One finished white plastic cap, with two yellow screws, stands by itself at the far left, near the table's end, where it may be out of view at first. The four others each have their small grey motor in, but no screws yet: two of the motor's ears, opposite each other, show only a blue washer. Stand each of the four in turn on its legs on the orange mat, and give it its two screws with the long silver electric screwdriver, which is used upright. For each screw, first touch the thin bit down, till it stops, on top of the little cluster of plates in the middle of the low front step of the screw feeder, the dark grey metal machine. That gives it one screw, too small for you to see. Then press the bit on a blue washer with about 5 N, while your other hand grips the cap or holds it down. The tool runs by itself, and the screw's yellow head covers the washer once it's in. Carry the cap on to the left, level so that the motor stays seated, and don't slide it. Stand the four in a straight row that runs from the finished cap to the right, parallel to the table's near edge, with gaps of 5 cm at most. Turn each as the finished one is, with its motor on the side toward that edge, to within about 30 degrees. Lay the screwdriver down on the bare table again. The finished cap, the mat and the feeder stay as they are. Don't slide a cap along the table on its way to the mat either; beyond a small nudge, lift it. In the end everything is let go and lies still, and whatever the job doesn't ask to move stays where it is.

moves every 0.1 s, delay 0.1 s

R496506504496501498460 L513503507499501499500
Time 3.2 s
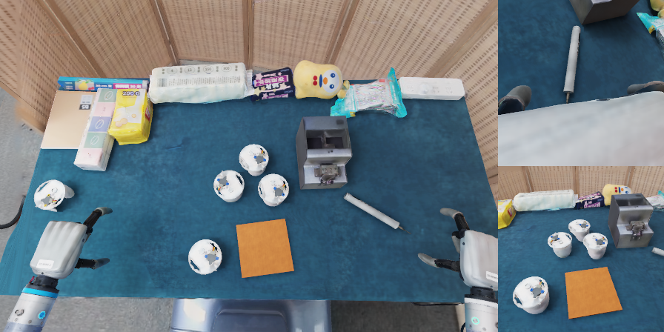C570 R608669269462574556543460581102e618600188 L416666269541586529506466594100e381586207

R491512508493502497460 L525506515498502499500
R490509509495501499460 L523504513498502498500
R492509508494502499474 L522504513497503497500
R492510508492503497492 L527507516495504498500
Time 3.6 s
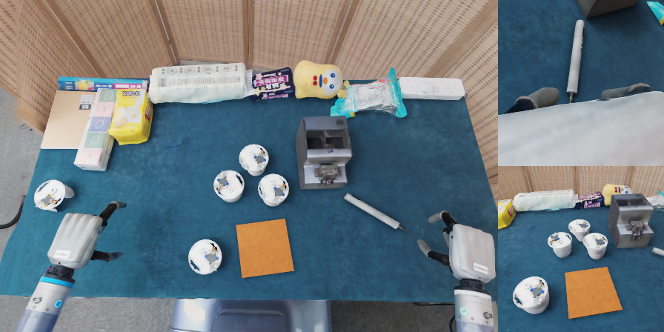C570 R606674271467581549543467584035e618601191 L425669274544587524508469595100e382588212

R489510509493502498500 L531506518495505497500
R489510508493502498500 L530506517495505496500
R489511508492502497500 L530507517495505497500
R489510509492502498500 L530506517495505497500
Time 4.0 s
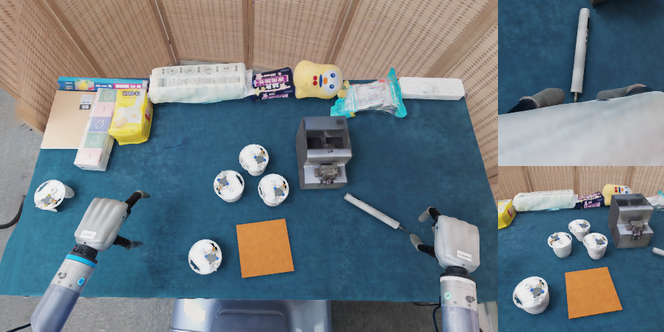C570 R602678274473588540545474586035e617602197 L437671281548586515514476596100e384589221

R489510510492502498500 L530506517494505497500
R489510510492503497500 L531507518494505497500
R488510509492502498500 L530506517495504497500
R488510509492502498500 L529507517495504497500
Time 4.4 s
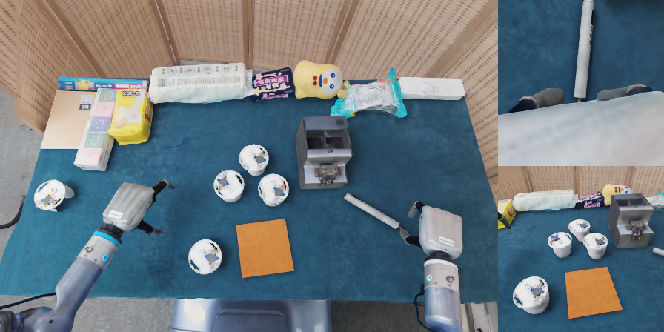C570 R599683278479593530547483587035e615604205 L450674288553585504520483597100e388589230

R489510510492503497500 L530507517495505497500
R488509510493503498500 L530506517495505497500
R488508510493502498500 L530506517495505497500
R489509510492502497500 L530507517495505497500
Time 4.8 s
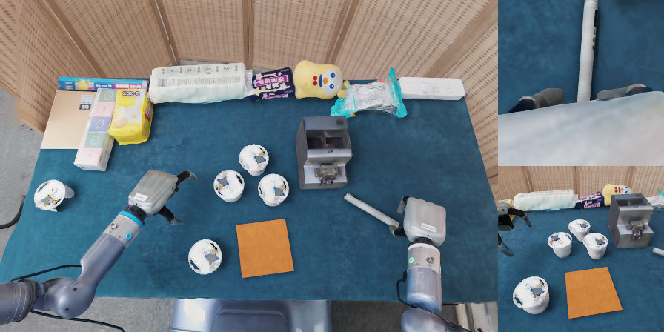C570 R595687282484597519549492587035e610606214 L462677295556583494526489596100e394590239

R489508511492502497500 L529507517495505497500
R488507510492503497500 L529506516495504497500
R489506510493503497500 L527506515495504498500
R490505509495502498500 L523505512496504498500
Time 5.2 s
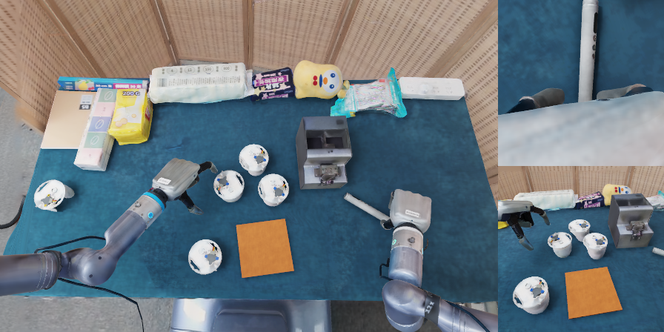C570 R591690286489599507552500585035e605607223 L474679301558580485531496595100e401591246

R493504507496501498500 L517504510497503498500
R495502504497501499500 L511503506
R495502504498501499500 L510502505499502500500
R495502505497501499500 L510502505
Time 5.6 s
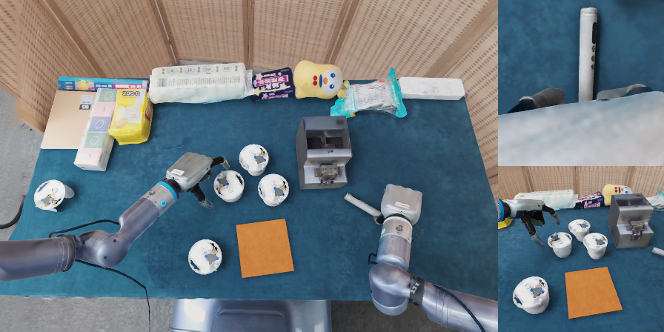C570 R589692288491600503553502585035e602607227 L479681304559578481534498594100e404592250

R494502505 L509501505499501499500
R495501505498500499500 L507501504
R496502503 L506501503499501499500
R496501503499501500500 L507501503
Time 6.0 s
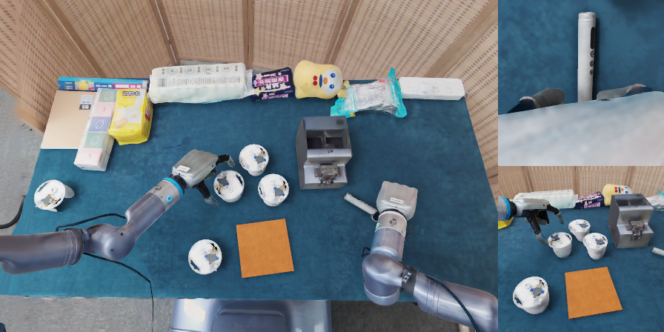C570 R588692289492600500554505584035e599608230 L482681305560578479535499594100e407593251

R497501502498501499500 L506501503499501500500
R497501503 L507501503
R497501503 L505501503
R498501501 L503500501
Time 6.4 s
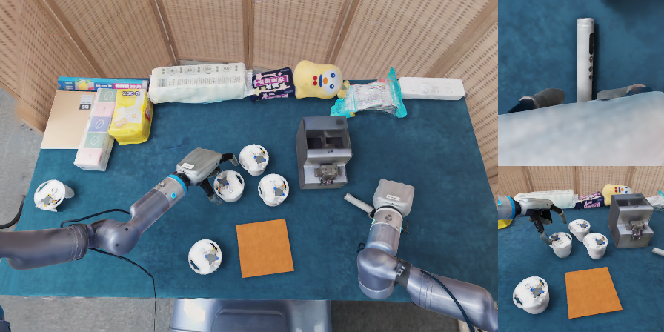C570 R587693290493600498555505583034e597608232 L485682306560577477536500593100e408593252

hold
hold
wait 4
R500501501 L500503500
R500503501 L500505500
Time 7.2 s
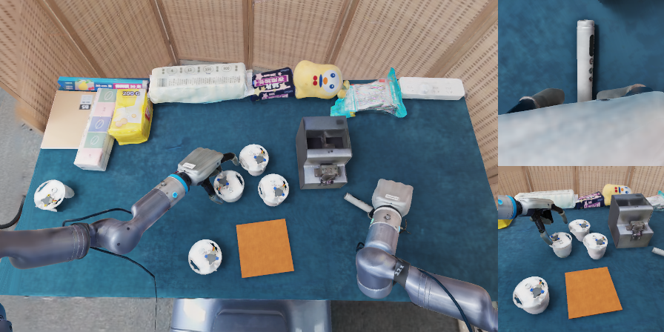C570 R586693291493600498555505583034e596609232 L485682307559577477536500593100e409594252

R500505500 L500506499499499500500
R500505500 L498506499499497499500
R500505500 L498507500500497500500
R501505500 L498507500500497500500
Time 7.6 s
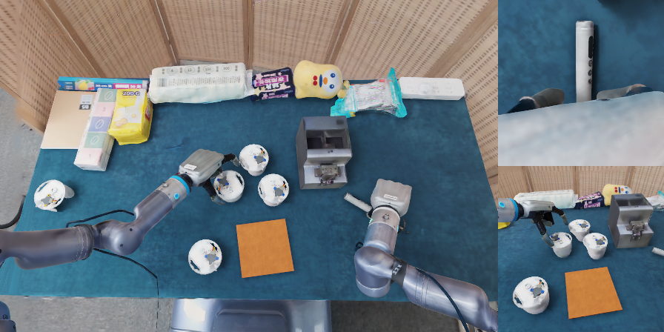C570 R586695291493600498555506584034e596609232 L485684306560577478534500594100e409596253

R501506499 L499507500500496500500
R501506499 L499507500500496500500
R501506499499501500500 L500506499499497499500
R501505500 L500506500
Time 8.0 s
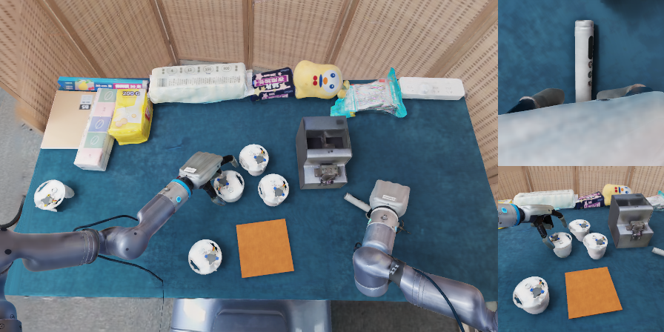C570 R586697291493600497555506583034e595611232 L485687306561577481530500596100e410598253

R500505500 L498506501
R499505500 L498506500500499500500
R499505500 L499507499
R500505500 L499507499
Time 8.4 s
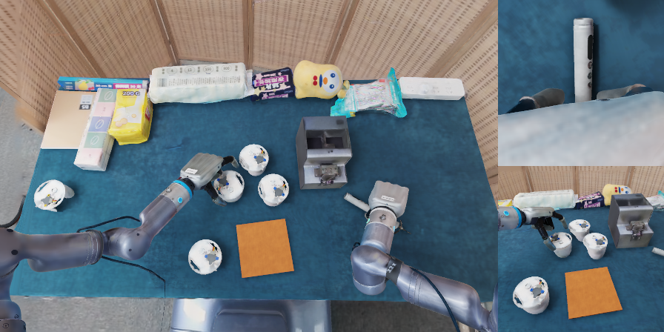C570 R586699291493600497556506583034e594612232 L485689307562576481529500596100e411600252

R500505500 L498507500
R501505500 L498507500
R501505499 L498507499
R501505499 L499507498
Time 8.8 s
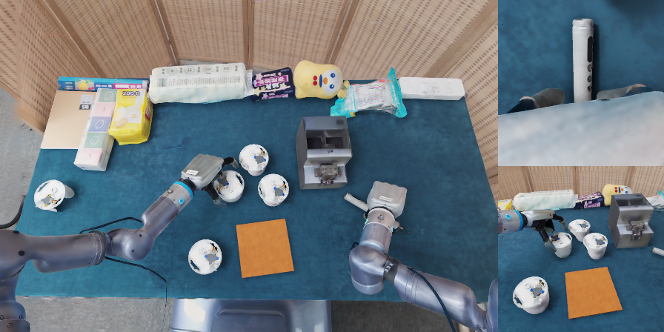C570 R586701291493600497555506583034e594613232 L485691307562577482529500596100e412602252

R500505499 L499505499
R500505500 L499503499
R501506500 L498502499
R501505499 L498501499
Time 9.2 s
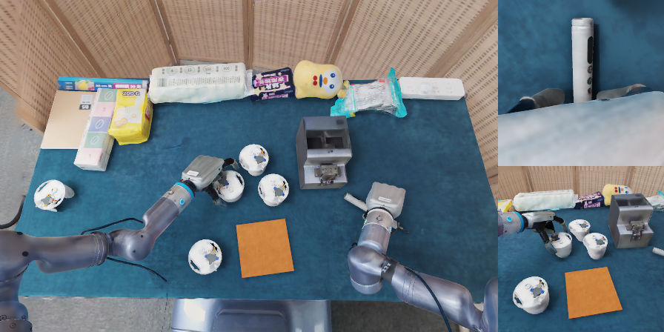C570 R586702291493600497555506583034e593614231 L485692307562577482529500596100e412603252

R501505499
R501505499
R500505499
R500505499
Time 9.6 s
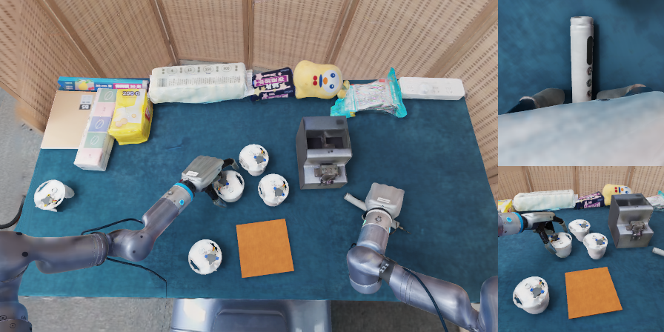C570 R586704291493600497555506583034e592615231 L485692307562577481529500596100e412603252

R501504499
R500500500
hold
hold
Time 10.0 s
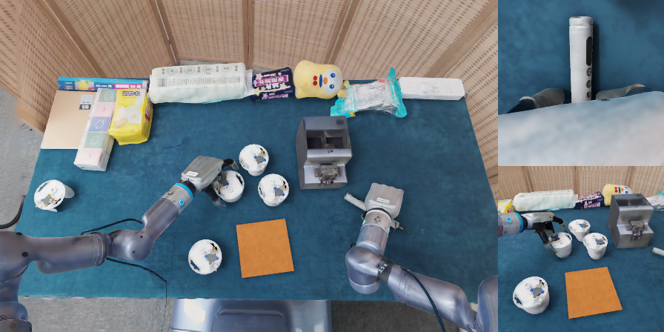C570 R586704291493600497555506583034e592615231 L485692307562576481529500596100e412603252

hold
hold
R500501500500500500467 L500500500500500500460
R500501500500500500467 L500500500500500500460
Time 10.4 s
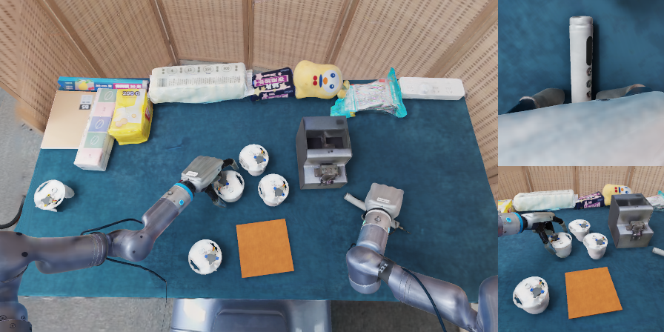C570 R586704291493600497555506583019e592615231 L485692307562576482528500596085e412603252

R500500500500500499485 L500501500500500500480
R500500500500500500485 L500500500500500500480
R500500500500500500485 L500500500500500500480
R498488501502499504490 L500497500
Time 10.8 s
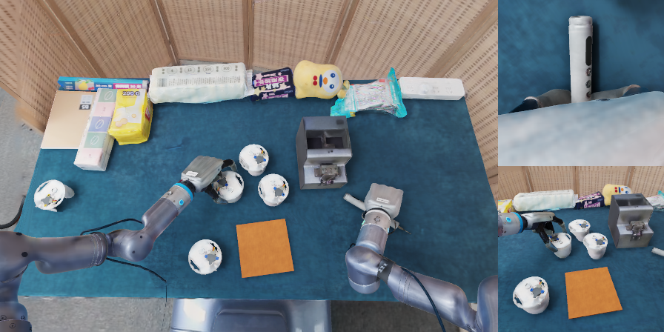C570 R586704291493600497555506583019e593614231 L485692307562576482529500596085e412603252

R495477501503498509490 L500494500
R493469504505497513490 L502490499
R490466505506496516490 L504488498
R490467505506495517490 L507488492
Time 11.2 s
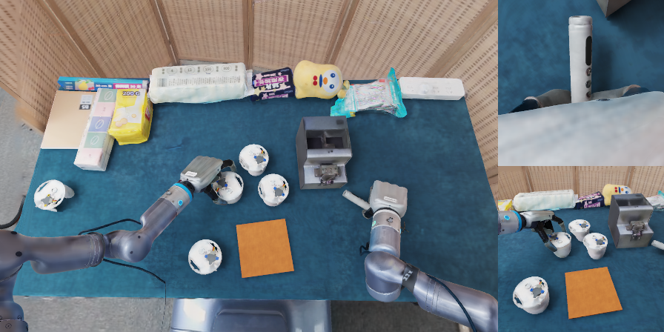C570 R581694292475597502550511586019e602606226 L485689305562576481529501596085e411601252

R491468506506495517490 L509489487
R491470505506495517490 L514491481
R491470505506495517490 L517493478
R490470506506495516490 L519495474
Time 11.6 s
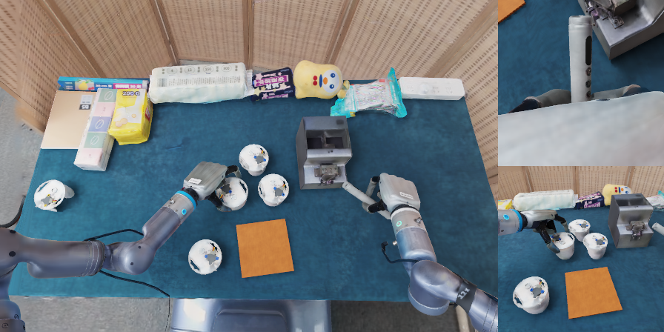C570 R576681294450586508540515590019e612597216 L489686297561577481529500596085e412600253

R488470508506495516490 L520497471
R487471508506495517490 L520498471
R489472507505495517490 L520499472
R492473507505495517490 L520499472
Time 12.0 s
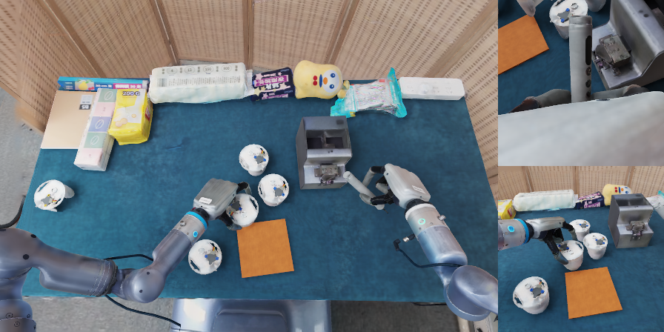C570 R570669297429569511530515594019e617594206 L497686285561577481529500596085e415605252

R492474508506495517490 L520499471
R493476507506496517490 L520499471
R492477506505496517490 L519501472
R493479507505495517490 L517503476
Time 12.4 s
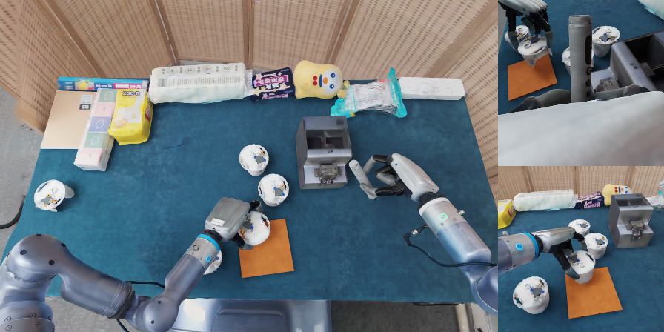C570 R567658301413549511520513597019e617601197 L504686273561577481529500596085e420613251

R493480507506495518490 L514503479
R493481507506496519490 L510504485
R493483507505496519490 L508506489
R486484512505496517490 L504507495
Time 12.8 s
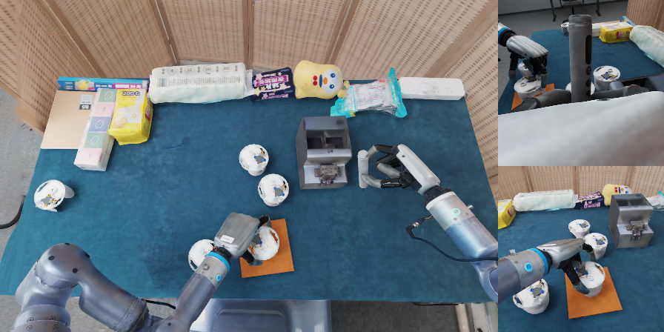C570 R565650304403524509511508599019e612614195 L508688266562576481529501596085e424620248

R481485515505496515490 L502506497
R482487512504496511490 L501504499
R487494511502498509490 L501503500
R488497511502498508490 L501503501
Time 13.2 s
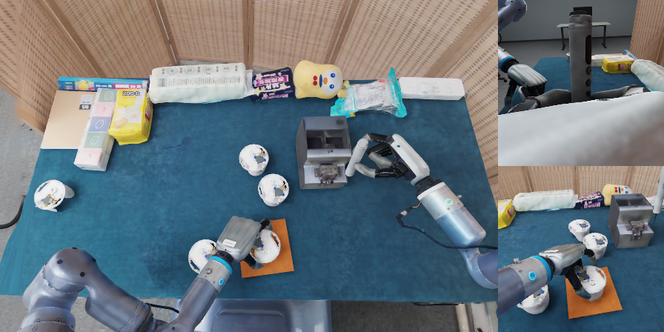C570 R559646309400508505506504600019e606622200 L509691265561577481529500596085e425622247

R488499509502498507490 L501502500
R490498508502499506490 L501501500
R493498506501499504490 L501502500
R495500504501499503490
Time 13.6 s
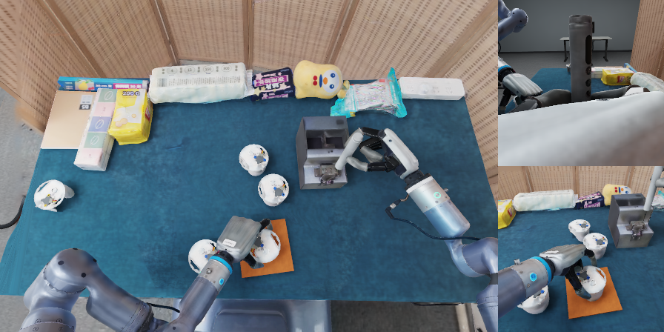C570 R555647312400500503503502600019e601625205 L509691265562576482529500596085e425622247

R497502503
R497503503501500503490
R497503503501500503490
R497504502501499503490
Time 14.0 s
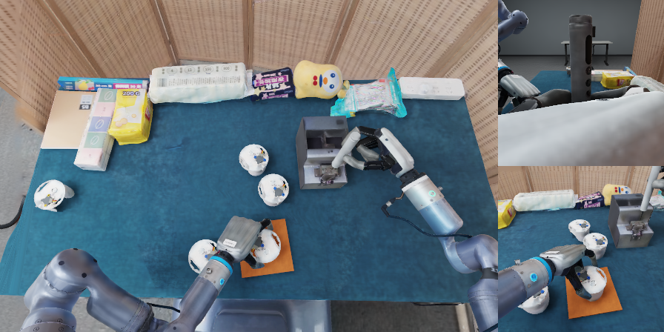C570 R554648313400498503503501600019e599627207 L509691265562576482529500596085e426622247

R498501502
R498498501
R499497501
hold
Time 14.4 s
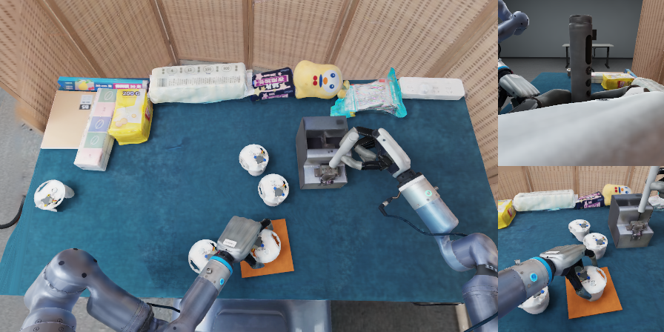C570 R554649313400497502502500600019e598628209 L509691265562576482529500596085e426622247

hold
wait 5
L500501500500499501520
L500500500500499501520
L500498500500500500511
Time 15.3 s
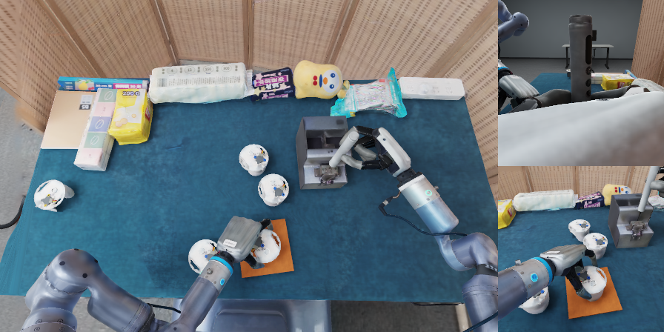C570 R554649314400496502502500600019e598628209 L509692265561577482528501596093e425622247

L500494501
L500491501500508500500
L500489501500515500500
L499492502501518501500
